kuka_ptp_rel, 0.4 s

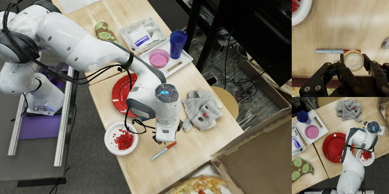R joints -11 24 -16 -103 1 135 33, 612 -313 74, 8 -15 -99, 86 51 0, 46. Camera 504 -529 915, 3 45 -89, 100 -7 -1

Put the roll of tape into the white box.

PTP_REL {A1 1.83, A2 -1.91, A3 0.39, A4 -2.34, A5 -0.95, A6 0.12, A7 0.75}
GRIP(6.2)
